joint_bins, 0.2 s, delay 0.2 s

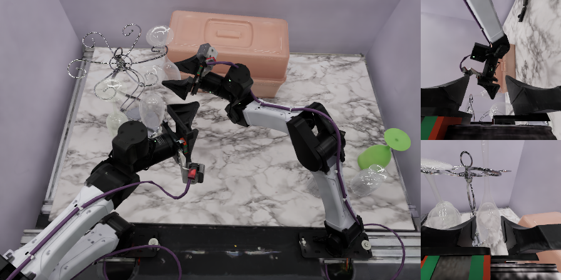R joints 40 130 91 56 -34 3, 429 175 247, 27 93 24, 95 -30 9, 56. L joints -34 42 33 2 26 83, 243 99 288, 51 -85 -12, -22 1 -98, 91. Camera -170 86 936, 49 -3 -87, 0 -100 3

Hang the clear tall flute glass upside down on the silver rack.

128 129 129 128 128 128 44 128 128 128 128 128 128 255
